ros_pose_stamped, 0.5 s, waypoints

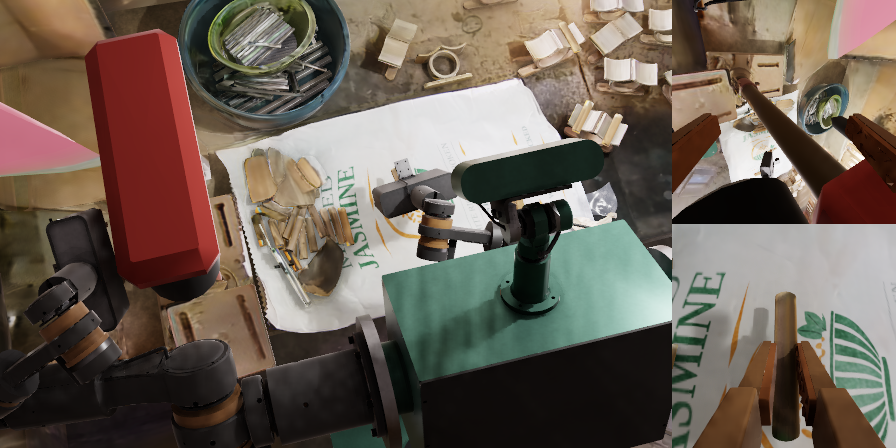R 434 8 77, 53 2 -85, 8 -100 3, 10. L 258 499 496, 48 -5 -88, 88 4 48, 72. Camera -146 279 1524, 34 -8 -94, -23 -97 0
right_pose: {position: {x: 0.4340, y: 0.0080, z: 0.0768}, orientation: {x: 0.960, y: 0.044, z: 0.277, w: 0.002}}
right_gripper: {position: 0.0099}
left_pose: {position: {x: 0.2577, y: 0.4994, z: 0.4956}, orientation: {x: 0.674, y: 0.696, z: 0.152, w: 0.196}}
left_gripper: {position: 0.0719}

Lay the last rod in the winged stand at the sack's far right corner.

right_pose: {position: {x: 0.5747, y: -0.1948, z: 0.0795}, orientation: {x: 0.963, y: 0.058, z: 0.263, w: -0.008}}
right_gripper: {position: 0.0048}
left_pose: {position: {x: 0.2576, y: 0.4995, z: 0.4954}, orientation: {x: 0.674, y: 0.695, z: 0.153, w: 0.196}}
